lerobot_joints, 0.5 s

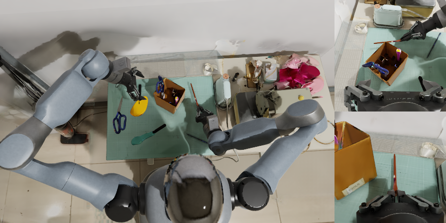R joints -148 -43 71 132 94 24 64, 431 -120 48, 77 17 -61, 22 -98 0, 6. L joints 102 37 -77 -99 -65 30 62, 450 138 284, 4 -50 -87, -100 -7 0, 103. Camera 37 49 1267, 29 0 -96, -5 -100 -1
{"right_j1.pos": -148.4, "right_j2.pos": -43.1, "right_j3.pos": 70.7, "right_j4.pos": 131.6, "right_j5.pos": 94.0, "right_j6.pos": 23.6, "right_j7.pos": 63.6, "right_grip.pos": 5, "left_j1.pos": 102.0, "left_j2.pos": 37.1, "left_j3.pos": -77.1, "left_j4.pos": -99.2, "left_j5.pos": -65.1, "left_j6.pos": 29.6, "left_j7.pos": 62.2, "left_grip.pos": 100}

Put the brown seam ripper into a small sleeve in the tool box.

{"right_j1.pos": -141.1, "right_j2.pos": -37.6, "right_j3.pos": 65.3, "right_j4.pos": 128.4, "right_j5.pos": 79.9, "right_j6.pos": 26.3, "right_j7.pos": 52.4, "right_grip.pos": 0, "left_j1.pos": 102.0, "left_j2.pos": 37.1, "left_j3.pos": -77.1, "left_j4.pos": -99.2, "left_j5.pos": -65.1, "left_j6.pos": 29.6, "left_j7.pos": 62.2, "left_grip.pos": 100}
